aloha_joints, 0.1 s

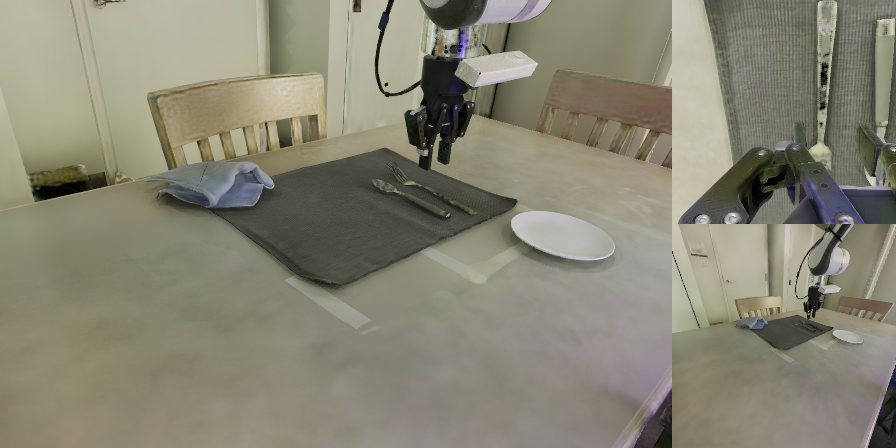R joints -2 35 -6 -107 3 143 -7, 634 -94 66, 0 -4 -100, 7 100 -4, 42. Camera 199 512 330, 65 -59 -48, -65 -76 5
[-0.033, 0.614, -0.111, -1.868, 0.050, 2.498, -0.116, 0.48]

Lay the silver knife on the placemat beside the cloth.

[-0.065, 0.631, -0.078, -1.890, 0.087, 2.527, -0.169, 0.50]
